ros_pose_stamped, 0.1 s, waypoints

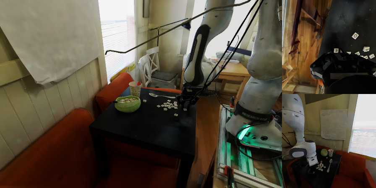R 286 -134 15, 0 0 -100, 90 44 0, 32. Camera 181 659 518, 42 -78 -47, -88 -48 0
pose: {position: {x: 0.2865, y: -0.1339, z: 0.0148}, orientation: {x: 0.530, y: 0.848, z: 0.000, w: 0.002}}
gripper: {position: 0.0321}

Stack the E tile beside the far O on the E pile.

pose: {position: {x: 0.2865, y: -0.1333, z: 0.0148}, orientation: {x: 0.530, y: 0.848, z: 0.000, w: 0.002}}
gripper: {position: 0.0317}
